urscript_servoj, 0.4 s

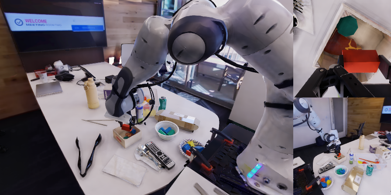R joints 43 56 -26 -103 29 154 61, 619 155 98, 9 -12 -99, 87 48 3, 59. Camera 33 536 657, 65 -61 -46, -67 -74 2
servoj([0.7441, 0.9739, -0.4484, -1.8025, 0.5109, 2.6893, 1.0700])
rq_move(83)

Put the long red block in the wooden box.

servoj([0.7812, 0.9992, -0.4909, -1.7616, 0.4821, 2.6354, 1.1294])
rq_move(199)
